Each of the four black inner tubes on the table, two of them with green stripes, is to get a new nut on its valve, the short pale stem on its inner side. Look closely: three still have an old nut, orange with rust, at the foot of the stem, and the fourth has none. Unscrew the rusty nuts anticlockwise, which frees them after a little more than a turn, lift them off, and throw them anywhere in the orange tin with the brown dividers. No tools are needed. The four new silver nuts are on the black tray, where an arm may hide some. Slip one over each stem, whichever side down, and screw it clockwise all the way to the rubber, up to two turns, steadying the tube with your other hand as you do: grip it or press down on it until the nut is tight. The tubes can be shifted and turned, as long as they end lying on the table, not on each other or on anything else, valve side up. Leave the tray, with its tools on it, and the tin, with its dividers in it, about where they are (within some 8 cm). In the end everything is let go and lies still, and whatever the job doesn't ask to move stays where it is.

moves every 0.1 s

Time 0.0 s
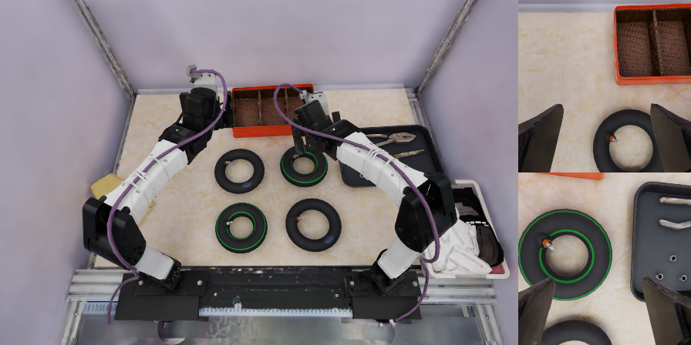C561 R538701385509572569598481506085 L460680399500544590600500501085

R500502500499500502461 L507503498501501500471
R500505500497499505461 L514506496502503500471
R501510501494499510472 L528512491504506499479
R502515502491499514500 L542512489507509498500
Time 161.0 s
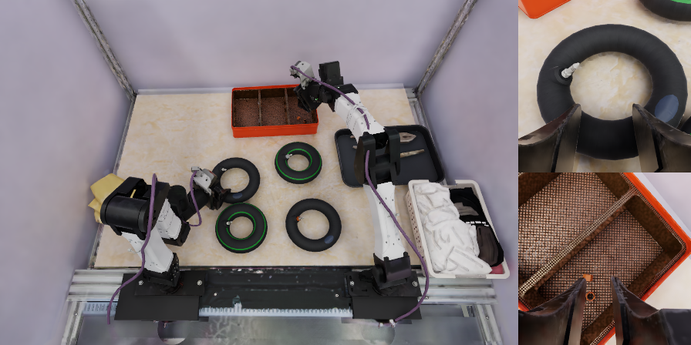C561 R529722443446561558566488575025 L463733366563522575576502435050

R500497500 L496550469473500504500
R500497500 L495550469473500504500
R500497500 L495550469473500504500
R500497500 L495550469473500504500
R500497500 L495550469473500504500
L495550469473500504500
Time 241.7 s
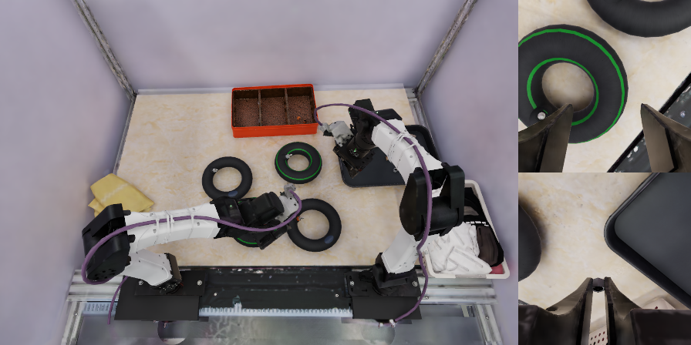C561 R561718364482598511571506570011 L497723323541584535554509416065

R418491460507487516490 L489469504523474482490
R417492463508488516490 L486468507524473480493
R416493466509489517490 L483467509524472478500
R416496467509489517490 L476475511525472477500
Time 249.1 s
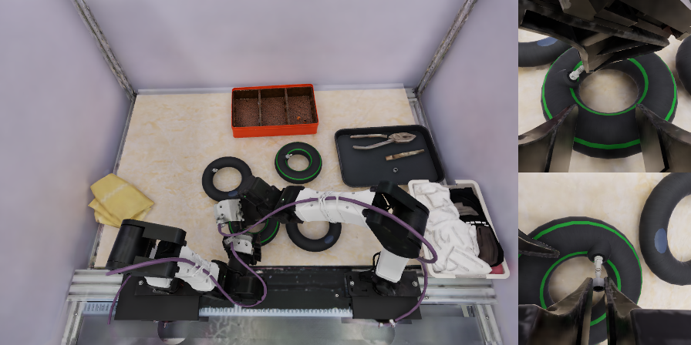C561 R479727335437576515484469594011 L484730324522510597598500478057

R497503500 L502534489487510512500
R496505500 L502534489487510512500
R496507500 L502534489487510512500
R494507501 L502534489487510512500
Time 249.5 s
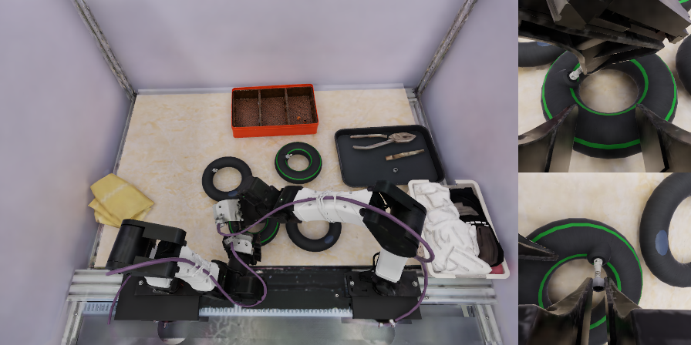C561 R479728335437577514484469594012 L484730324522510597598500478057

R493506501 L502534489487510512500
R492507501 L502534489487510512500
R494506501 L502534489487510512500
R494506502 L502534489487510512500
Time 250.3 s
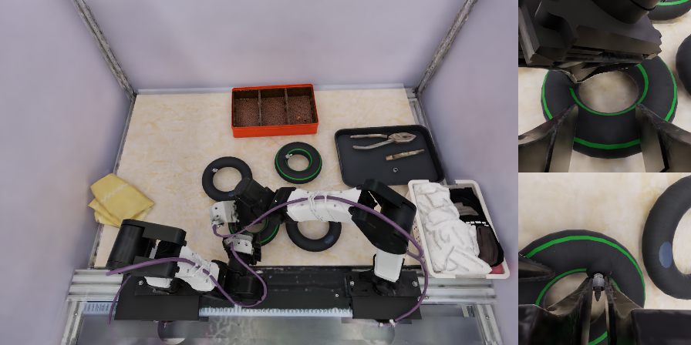C561 R476731336437577514483469594012 L484730324522510597598500478057

R498502501 L502534489487510512500
R498501501 L502534489487510512500
L502534489487510512500
L502534489487510512500
L502534489487510512500
L502534489487510512500
L502534489487510512500
R499501502494510501490 L502534489487510512500
R498501503487519501490 L502534489487510512500
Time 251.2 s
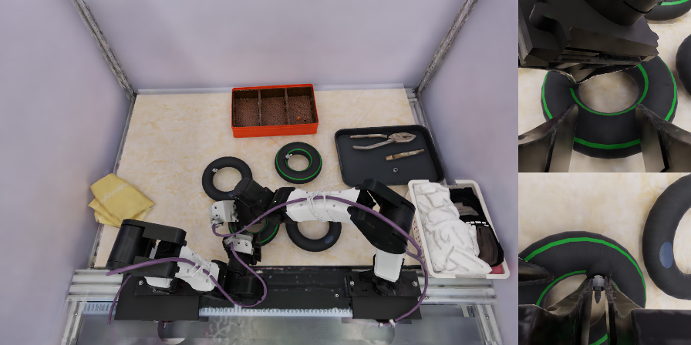C561 R476732336438577515487471595012 L484730324522510597598500478057

R499501505476532504490 L502534489487510512500
R499501507467542507490 L502534489487510512500
R500501507460548511490 L502534489487510512500
R500502506456551512490 L502534489487510512500
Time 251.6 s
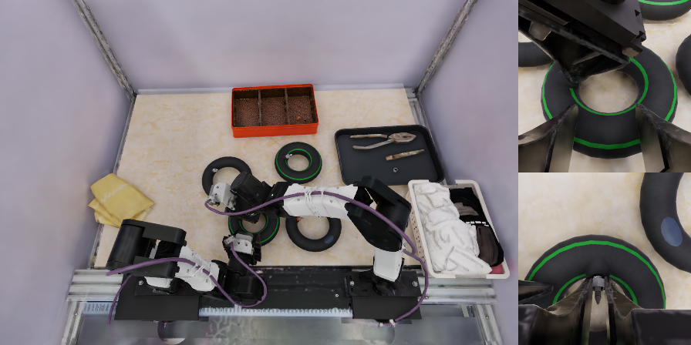C561 R475732337440578517518493598012 L484730324522510597598500478057

R501503506455553513490 L502534489487510512500
R502503506454554513490 L502534489487510512500
R502504505454554513490 L502534489487510512500
R503505504454554513490 L502534489487510512500
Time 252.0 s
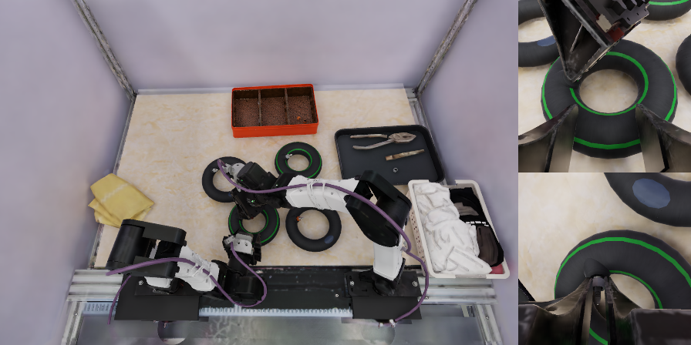C561 R476732339440578516566538565012 L484730324522510597598500478057

R504506503454555513490 L502534489487510512500
R504506503455555513490 L502534489487510512500
R504506502460549512490 L502534489487510512500
R504506501466544510490 L502534489487510512500
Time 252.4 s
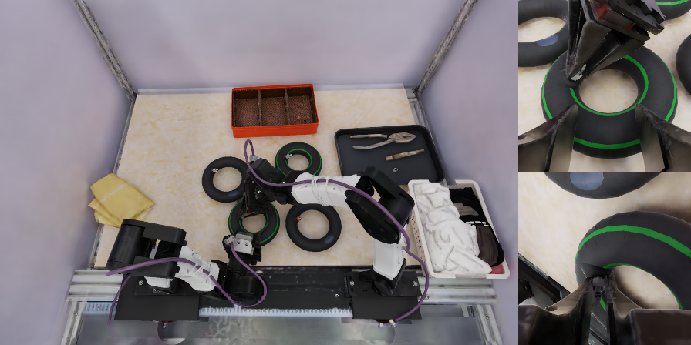C561 R477733339439578514579561507012 L484730324522510597598500478057

R503504502478530507490 L502534489487510512500
R502504502487519504490 L502534489487510512500
R502503502494511502527 L502534489487510512500
R503503503498507502527 L502534489487510512500
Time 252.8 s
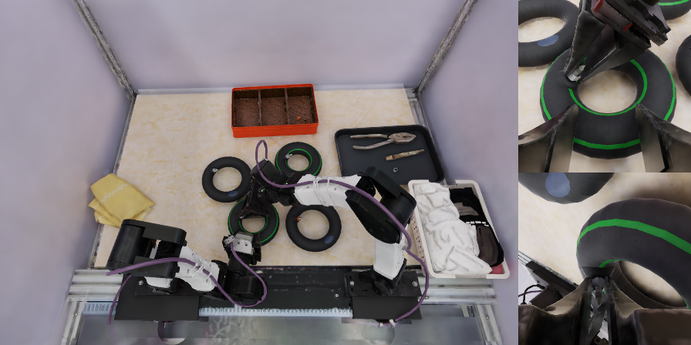C561 R477733339438577515575563483024 L484730324521510597598500478057

R503503503499504501524 L502534489487510512500
R507507498 L502534489487510512500
R510509496498501497500 L502534489487510512500
R509508496498500497500 L502534489487510512500
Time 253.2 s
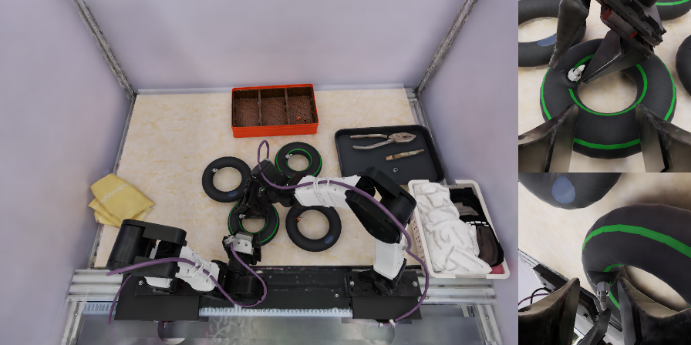C561 R477734340438577516574564481037 L484730324521510597598500478057

R506504497 L502534489487510512500
R502497498507491497500 L502534489487510512500
R500494496515482496500 L502534489487510512500
R499493496527468493500 L502534489487510512500
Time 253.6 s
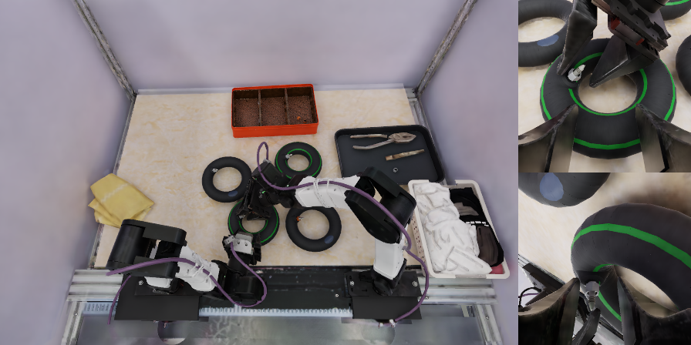C561 R478735339439578516577563489037 L484730324521510597598500478057

R496490498536458491500 L502534489487510512500
R493488498542449490500 L502534489487510512500
R492489498545445489500 L502534489487510512500
R495492499547444488500 L502534489487510512500
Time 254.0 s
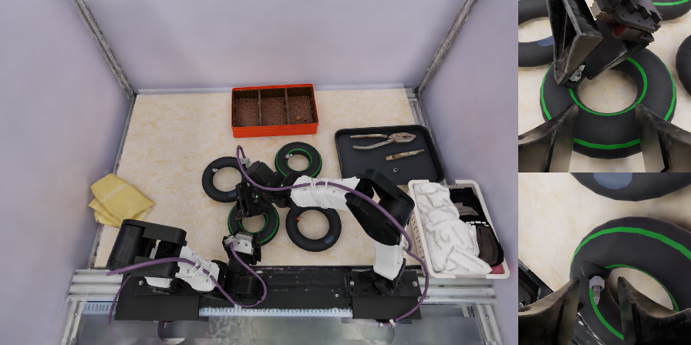C561 R477733338438577516576554535037 L484730324521510597598500478057

R497495499547444487500 L502534489487510512500
R498497498548444486500 L502534489487510512500
R496495499548443487500 L502534489487510512500
R495493500548443488500 L502534489487510512500
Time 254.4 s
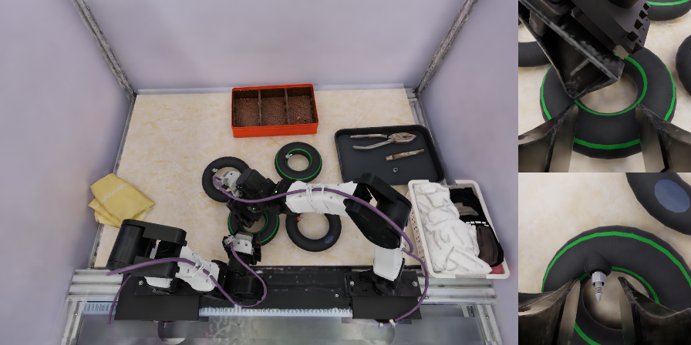C561 R477734336439578516549521585037 L484730324521510597598500478057

R495492501548443489500 L502534489487510512500
R496492501543449490500 L502534489487510512500
R497492500538455491500 L502534489487510512500
R498492500527468495500 L502534489487510512500
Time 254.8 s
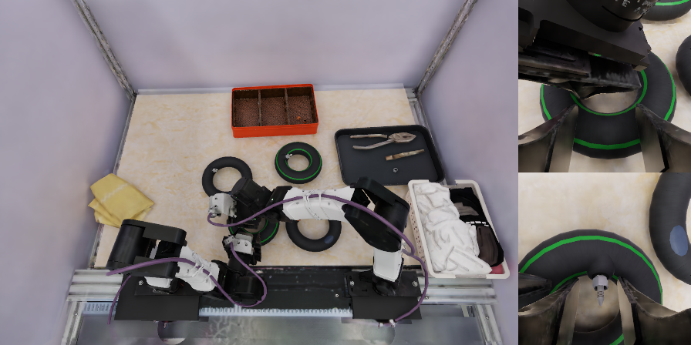C561 R476735336441579516498479598037 L484730324521510597598500478057

R497490501517480498500 L502534489487510512500
R496488502510489501500 L502534489487510512500
R495487502507493502500 L502534489487510512500
R494487502505495503500 L502534489487510512500
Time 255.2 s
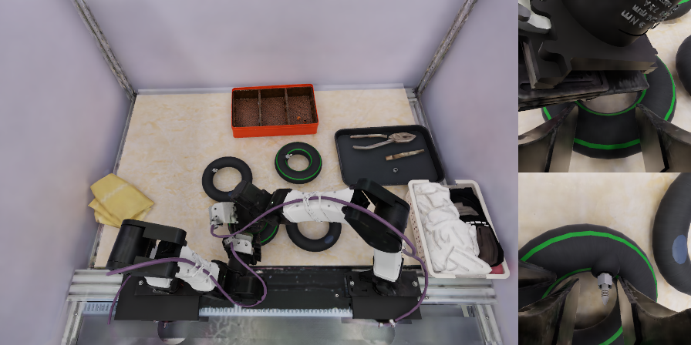C561 R477735336442580515487472595037 L484730324521510597598500478057

R494487502505496503500 L502534489487510512500
R494487502504497504500 L502534489487510512500
R494488502503498504500 L502534489487510512500
R497492500 L502534489487510512500
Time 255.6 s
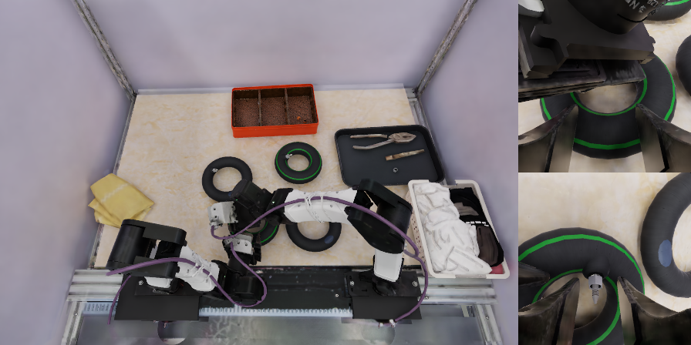C561 R476732337439577518484467593037 L484730324521510597598500478057

R499498498 L502534489487510512500
R501502497 L502534489487510512500
R502504497 L502534489487510512500
R501504497 L502534489487510512500
R502504497 L502534489487510512500
R502504497 L502534489487510512500
R502504497 L502534489487510512500
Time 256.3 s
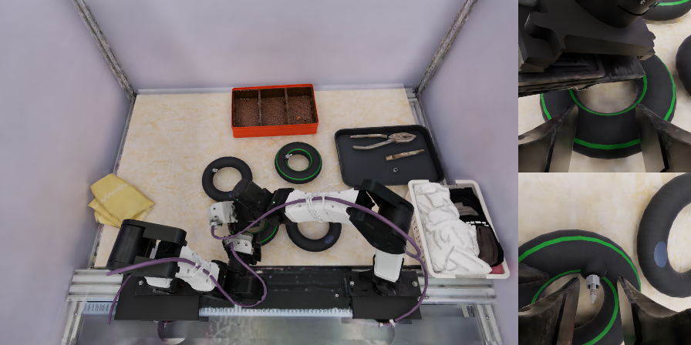C561 R475732337439577518484466593037 L484730324521510597598500478057

R501503498 L502534489487510512500
R500501499 L502534489487510512500
L502534489487510512500
L502534489487510512500
L502534489487510512500
R501501498498499499500 L502534489487510512500
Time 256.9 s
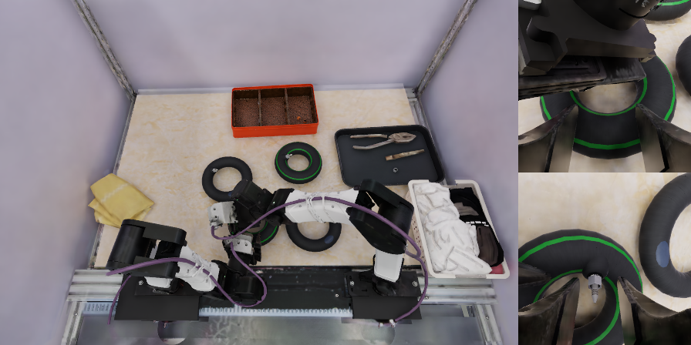C561 R475732337439577517484467593037 L484730324521510597598500478057

R501501497498497499500 L502534489487510512500
R501501498499497500463 L502534489487510512500
R500500500500498500463 L502534489487510512500
R500499501500499500476 L502534489487510512500
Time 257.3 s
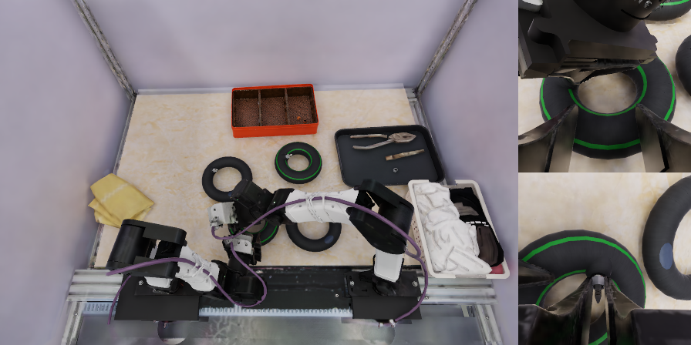C561 R475732336438577515483468593012 L484730324522510597598500478057

R501500501500499499490 L502534489487510512500
R501500501500499499490 L502534489487510512500
R501500501500499499490 L502534489487510512500
R501500502493508501490 L502534489487510512500
R500500502485516503490 L502534489487510512500
R500499503473530506490 L502534489487510512500
R500500504464541508490 L502534489487510512500
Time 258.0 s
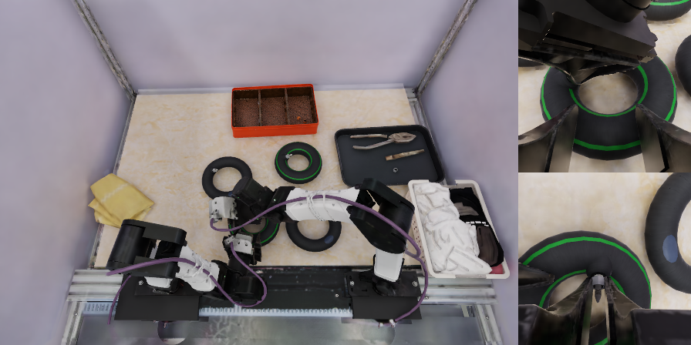C561 R476732336438577515498480598012 L484730324522510597598500478057

R500500505458549509490 L501534489487510512500
R498500505455553510490 L501534489487510512500
R498501506454555510490 L501534489487510512500
R498501506453556510490 L501534489487509512500
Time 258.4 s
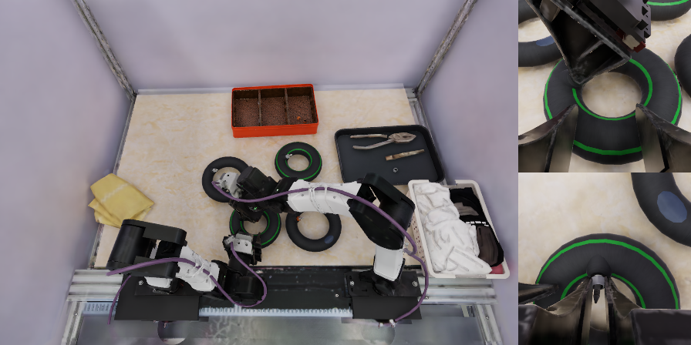C561 R477732337438577514544519588012 L485730324522510597598500478057

R498502505453556510490 L501534489487509512500
R498502505453556510490 L501534489487509513500
R498503504453556511490 L501534489487509512500
R498503504454556511490 L501534489487509512500
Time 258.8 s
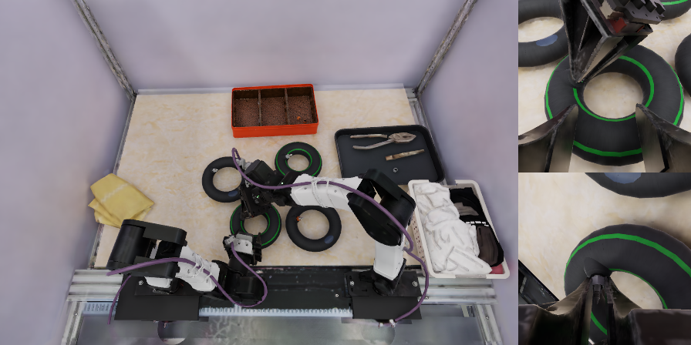C561 R479733338439578513576552539012 L485730324522510597598500478057

R498503503459550511490 L501534489487509512500
R497503503465544509490 L501533489487509512500
R497502502477531507490 L501533489487509512500
R497502504486520504490 L501533489487509511500
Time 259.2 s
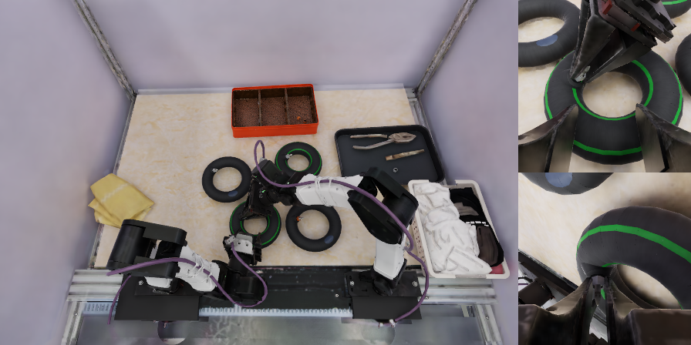C561 R479733338439578512578562490012 L485730324522511597598501478057

R497501504494512503527 L501533489487509511500
R498501504498507502527 L501533489487509511500
R498501503499504501524 L501534489487509511500
R498501504501503501500 L501533489487509511500
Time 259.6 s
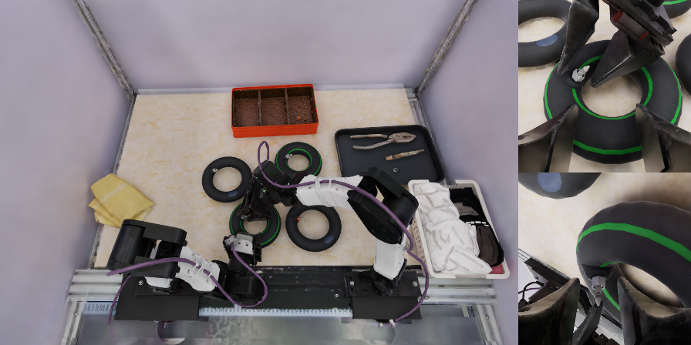C561 R479733338439578512576563482037 L485730324522511597598501478057

R498501504 L501533489487509511500
R499501503 L501533489487509511500
R500502502 L501534489487509511500
R498502501507493498500 L501533489487509511500
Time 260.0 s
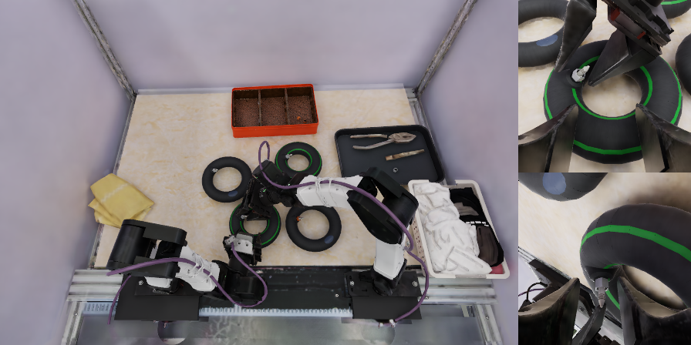C561 R478733338438577513575564482037 L485730324522511597598501478057

R495501501514485496500 L501533489487509511500
R494500500524473494500 L501534489487509511500
R493498501532463493500 L501533489487509511500
R493498501537457491500 L501533489487509511500
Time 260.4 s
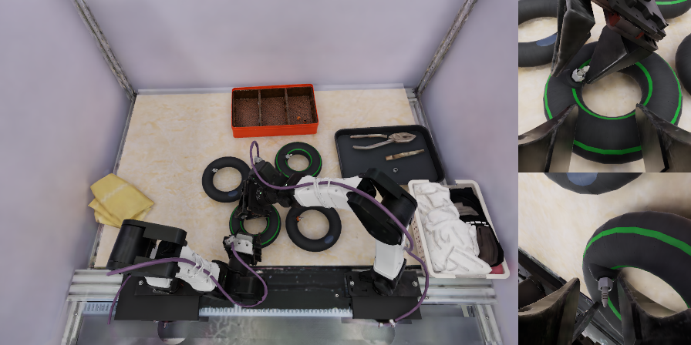C561 R476732338436576515577563511037 L485730324522511597598501478057

R496501501539454489500 L501533489487509511500
R498504500540453488500 L501533489487509511500
R499504500541452487500 L501533489487509511500
R499504501541452488500 L501533489487509511500
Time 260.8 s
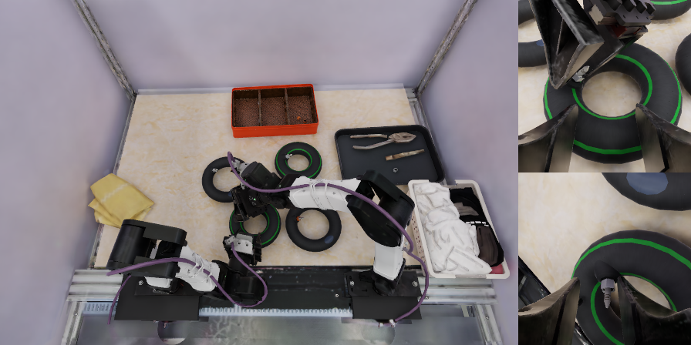C561 R475731337436576514566544561037 L485730324522511597598501478057

R498503502542452488500 L501533489487509511500
R498503502542452488500 L501533489487509511500
R498502502542452488500 L501534489487509511500
R498501502542452489500 L501533489487509511500
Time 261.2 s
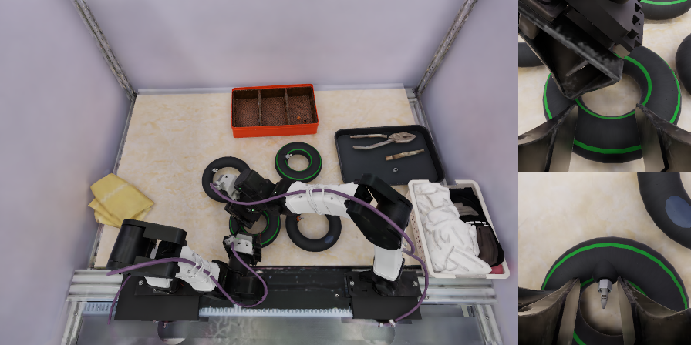C561 R475733336438577514533510594037 L485730324522510597598501478057

R497499502542451490500 L501533489487509511500
R499499502538456491500 L501533489487509511500
R500501501534461491500 L501533489487509511500
R502502501524473493500 L501533489487509511500
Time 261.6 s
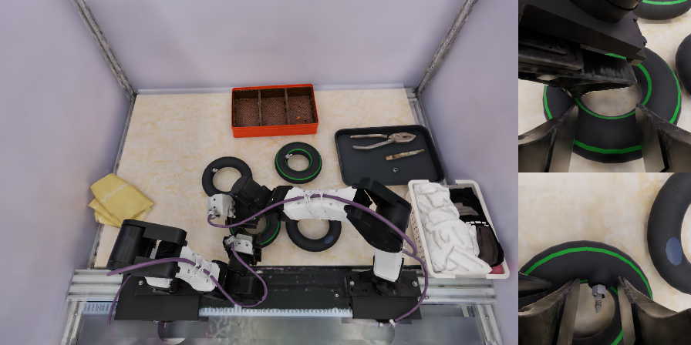C561 R474732336437577514494477597037 L485730324522510597598501478057

R502501502515483495500 L501534489487509511500
R502501501508491497500 L501533489487509511500
R503501501505494498500 L501533489487509511500
R501500500503496499500 L501533489487509511500
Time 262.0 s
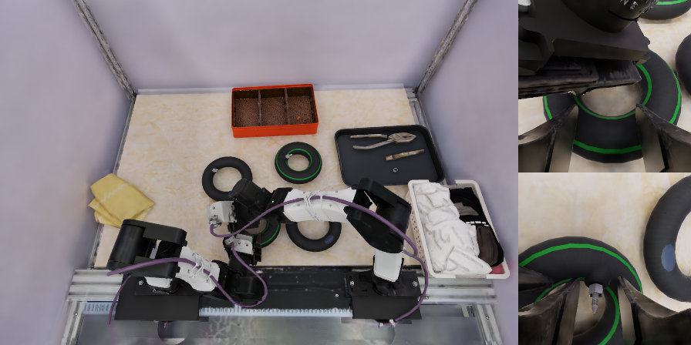C561 R475733336438577515485470594037 L485730324522510597598501478057

R501499500503497499500 L501533489487509511500
L501533489487509511500
L501533489487509511500
L501533489487509511500
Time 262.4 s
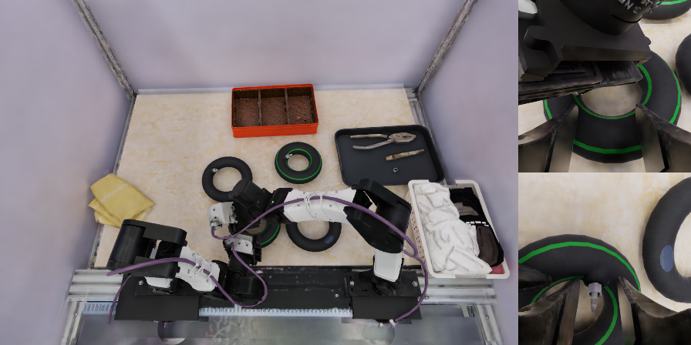C561 R475733336439578515482468593037 L485730324522510597598501478057

L501533489487509511500
L501533489487509511500
L501533489487509511500
L501533489487509511500
R502498499499503500500 L501533489487509511500
R505498498498506500500 L501534489487509511500
R505498498498506500500 L501533489487509511500
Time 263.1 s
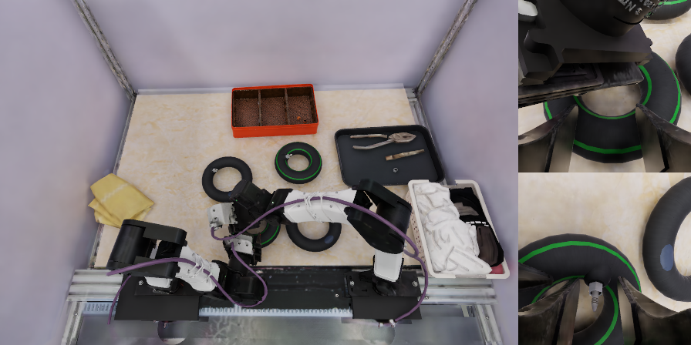C561 R475733336439578516483468593037 L485730324522510597598501478057

R505498499497506500500 L501533489487509511500
R503498500497505500463 L501533489487509511500
R502500500498504500463 L501533489487509511500
R502500500498503500476 L501533489487509511500
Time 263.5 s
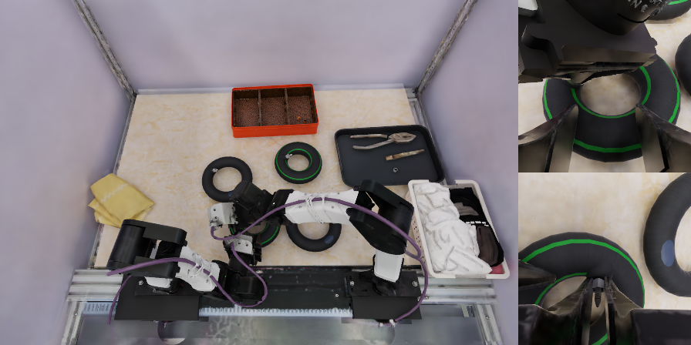C561 R476732336439578517485468594011 L485730324522510597598501478057

R502500500498503500490 L501534489487509512500
R502500500498502500490 L501534489487509512500
R502500500498502500490 L501534489487509511500
R501500501492510502490 L501533489487509511500
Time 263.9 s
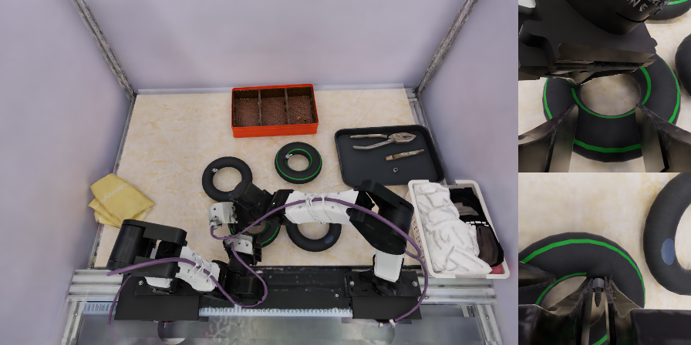C561 R476732336439578518488469594011 L485730324522510597598501478057

R501500502484518503490 L501534489487509512500
R501500503473531507490 L501533489487509511500
R501500503464541509490 L501534490487509511500
R500500503458547510490 L501534490487509512500
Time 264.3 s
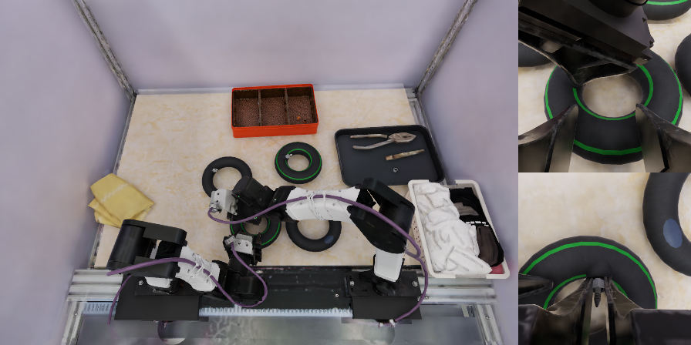C561 R477732336439577519517489598011 L485730324522510597598500478056

R499500503456550511490 L501534490487509512500
R499501503453552512490 L500534490487509512500
R499502503452553512490 L500534490487509512500
R499502502451554513490 L499534490488509513500
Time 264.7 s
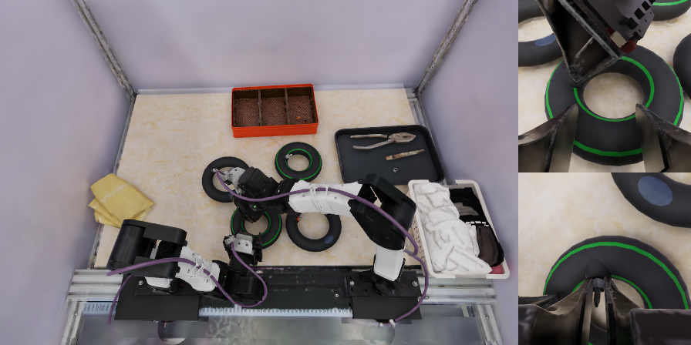C561 R478732338440578520561528574011 L485730324522511597598499478056

R499503502451554513490 L499534490488509513500
R498504500452553514490 L499534490488509513500
R498504500452553515490 L499534490488509513500
R497504499458548514490 L499534490488509513500
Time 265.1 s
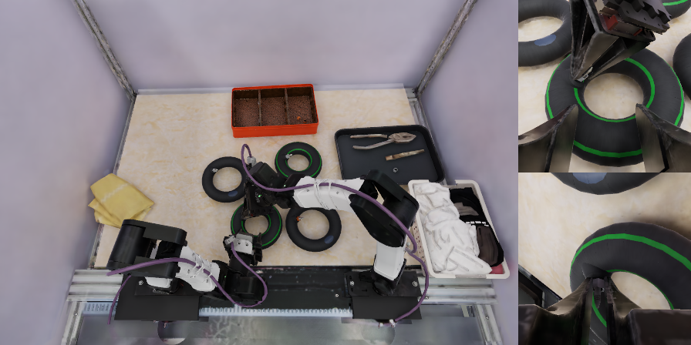C561 R479733338441579519581556517011 L485730324522511597598499478056

R496503498463542512490 L499534490488509513500
R495502498475528509490 L499534490488509513500
R495502499484516506490 L499534490487509513500
R495501499491508504527 L499534490487509512500
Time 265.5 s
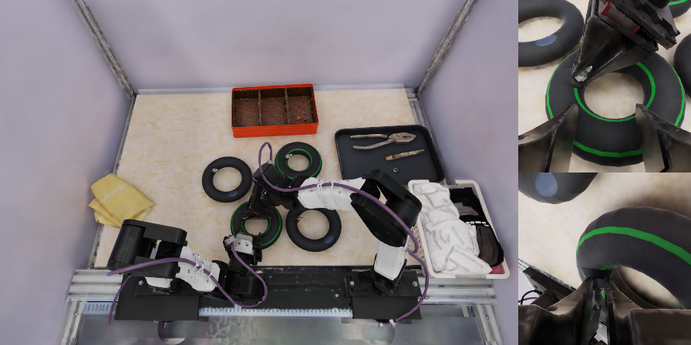C561 R480734338442579518577561480012 L485730324522510597598500478056

R495501499495503504527 L500534490487509512500
R495501499497501503524 L500534490487509512500
R496502500 L500534490487509512500
R497503500 L499534490487509512500
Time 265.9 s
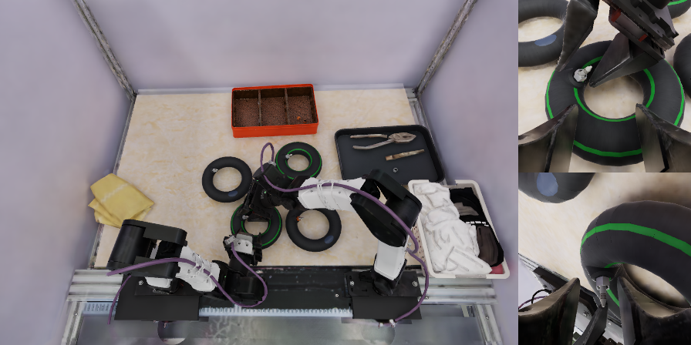C561 R479733338440578517574562475037 L485730324522510597598500478056

R498503500 L500534490487509512500
R500505500 L499534490487509512500
R500505500508490497500 L499534490487509512500
R499504500515482495500 L499534490487509512500
